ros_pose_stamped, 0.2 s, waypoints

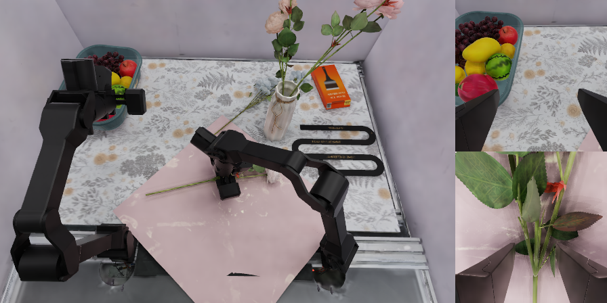R 237 29 24, 8 8 -99, -96 -28 -10, 36. L 358 311 267, 75 1 -66, 2 -100 0, 72. Camera -94 11 845, 46 0 -89, 3 -100 1
right_pose: {position: {x: 0.2367, y: 0.0292, z: 0.0239}, orientation: {x: -0.799, y: 0.599, z: -0.006, w: 0.055}}
right_gripper: {position: 0.0364}
left_pose: {position: {x: 0.3584, y: 0.3108, z: 0.2668}, orientation: {x: -0.912, y: -0.006, z: -0.411, w: 0.005}}
left_gripper: {position: 0.0716}

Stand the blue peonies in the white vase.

right_pose: {position: {x: 0.2327, y: 0.0197, z: 0.0833}, orientation: {x: -0.815, y: 0.574, z: -0.023, w: 0.075}}
right_gripper: {position: 0.0359}
left_pose: {position: {x: 0.3688, y: 0.2758, z: 0.2512}, orientation: {x: -0.907, y: 0.035, z: -0.419, w: -0.023}}
left_gripper: {position: 0.0447}
